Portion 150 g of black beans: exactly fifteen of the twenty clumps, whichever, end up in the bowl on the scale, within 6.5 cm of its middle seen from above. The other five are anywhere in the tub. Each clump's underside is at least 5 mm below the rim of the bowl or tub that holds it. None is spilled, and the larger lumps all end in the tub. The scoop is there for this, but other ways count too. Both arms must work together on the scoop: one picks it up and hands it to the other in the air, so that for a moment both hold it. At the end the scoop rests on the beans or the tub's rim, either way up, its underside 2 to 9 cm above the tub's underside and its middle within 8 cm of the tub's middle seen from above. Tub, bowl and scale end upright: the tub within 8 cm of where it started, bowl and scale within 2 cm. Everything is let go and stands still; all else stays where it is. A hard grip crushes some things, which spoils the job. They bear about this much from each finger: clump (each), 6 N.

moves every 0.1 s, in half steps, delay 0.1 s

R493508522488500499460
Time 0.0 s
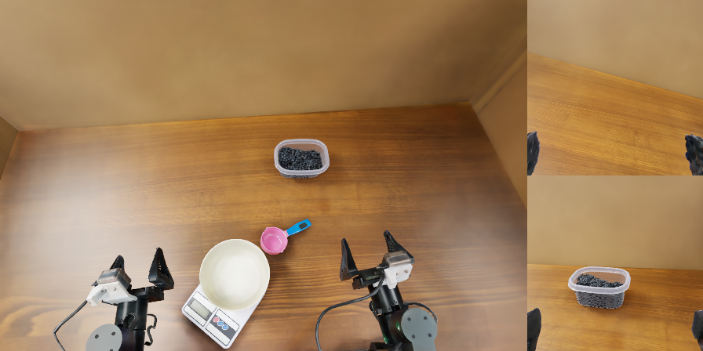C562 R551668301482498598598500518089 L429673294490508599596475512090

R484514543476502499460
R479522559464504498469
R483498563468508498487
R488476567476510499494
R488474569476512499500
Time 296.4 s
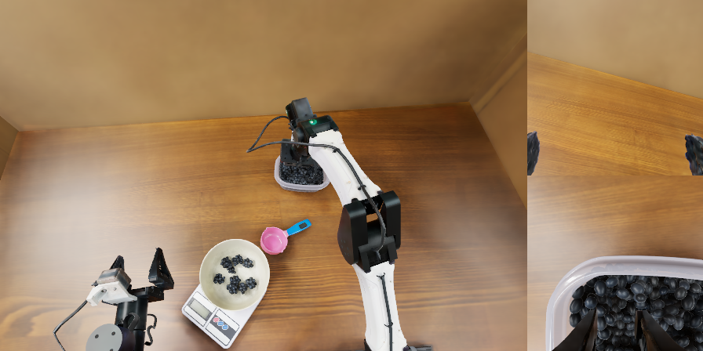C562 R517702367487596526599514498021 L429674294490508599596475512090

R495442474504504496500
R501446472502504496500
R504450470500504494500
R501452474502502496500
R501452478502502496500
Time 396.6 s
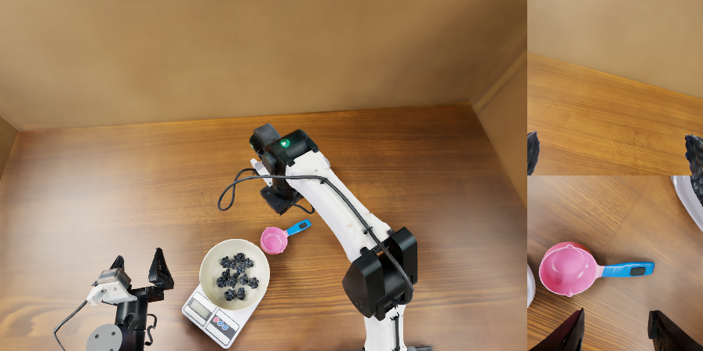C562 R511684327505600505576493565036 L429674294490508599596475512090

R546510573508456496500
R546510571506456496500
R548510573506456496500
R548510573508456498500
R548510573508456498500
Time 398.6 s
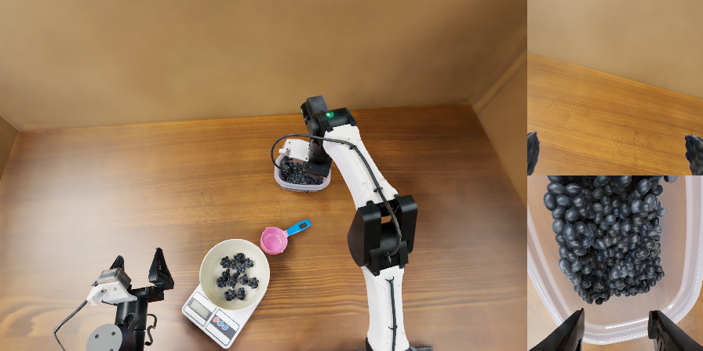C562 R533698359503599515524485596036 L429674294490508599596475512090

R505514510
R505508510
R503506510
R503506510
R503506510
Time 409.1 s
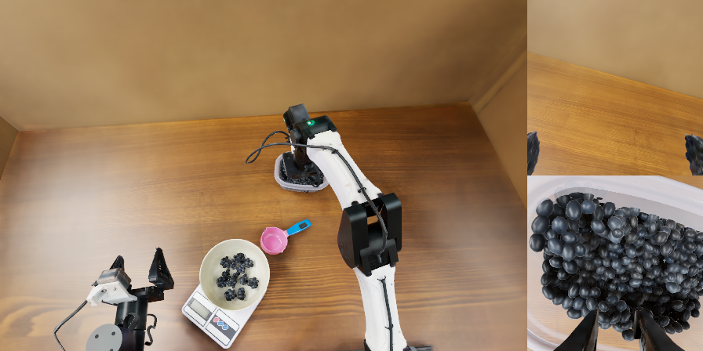C562 R523703357500599514599498515020 L429674294490508599596475512090

R458428494511538521500
R458430494511534521500
R464430494511522519500
R470430496511512517500
R472434497511506513500
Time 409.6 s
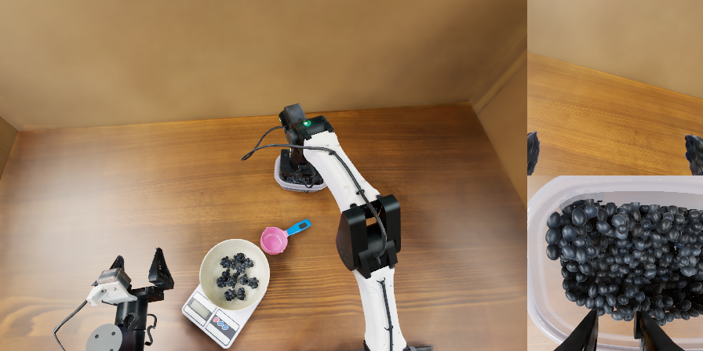C562 R520701357499599515600502495020 L429674294490508599596475512090

R474436497509502513500
R474436497509500513500
R474436497511500513500
R476438499511498511500
R484452499508498506500
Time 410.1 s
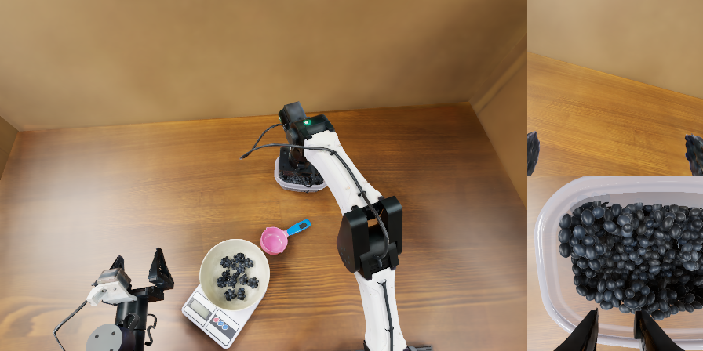C562 R518697356496598517600505493020 L429674294490508599596475512090

R492480500
hold
R502504502
R502504502
R502504502
R502504502
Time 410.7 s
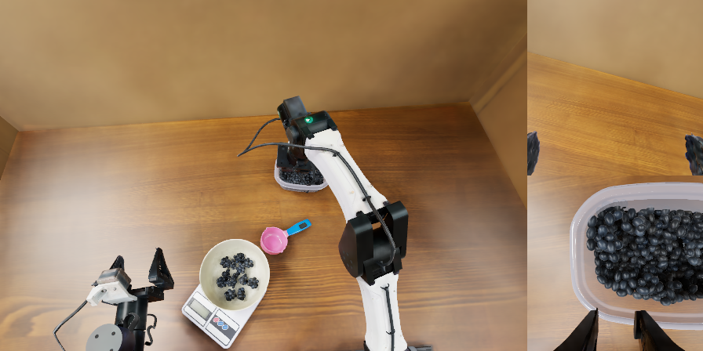C562 R516692356493598520599508494020 L429674294490508599596475512090

R502506502
R502506500
R502508502
R502508500
R502510500
R502508500
R502508500
R502508500
R502508500
R500508500
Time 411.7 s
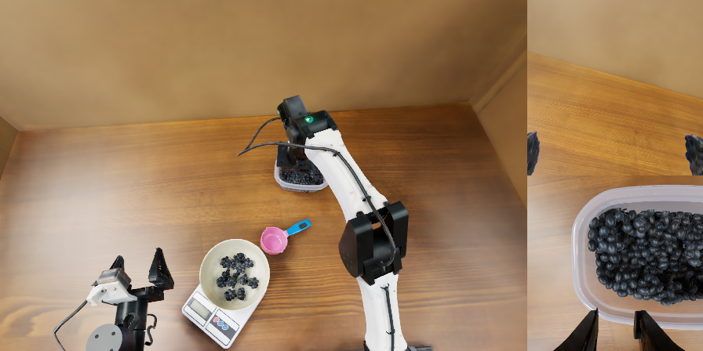C562 R516692357493598520599508494020 L429674294490508599596475512090

R500506500
hold
hold
hold
hold
R516508505500502502517
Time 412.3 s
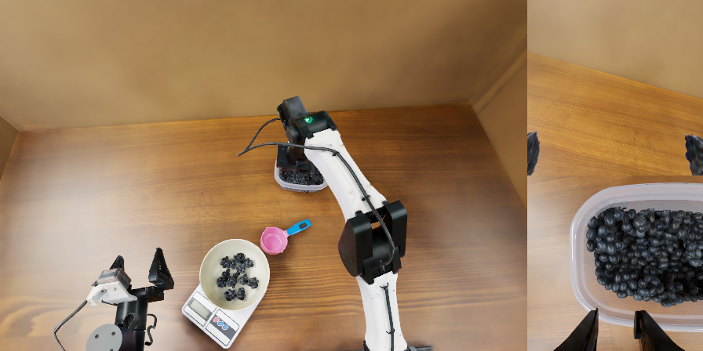C562 R516693357493598520599508494020 L429674294490508599596475512090

R529516512498502502517
R531522522502502504509
R532526532506502506500
R527528525504500506500
R517532515500498504500
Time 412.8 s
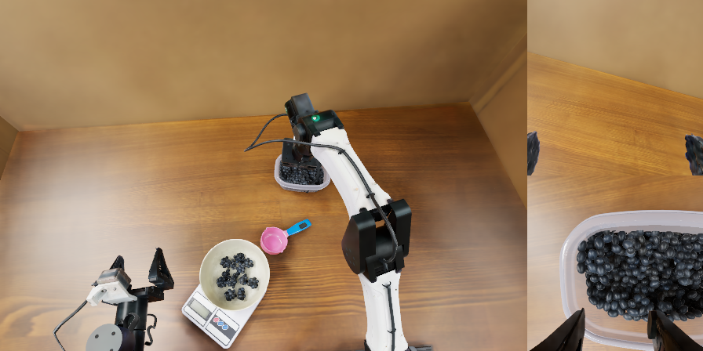C562 R520693361491597524599511492036 L429674294490508599596475512090

R507532510
R506532508498498502500
R505530510500498502500
R507522512
R507524510502500502500
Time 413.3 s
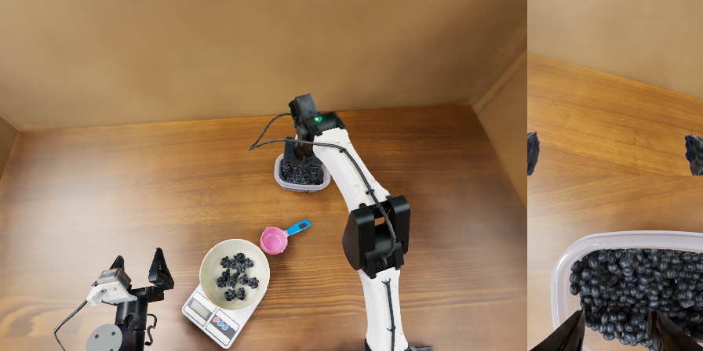C562 R520697365490596526599513493036 L429674294490508599596475512090

R507526510
R508522504
R508520498
R508516498
R508512498
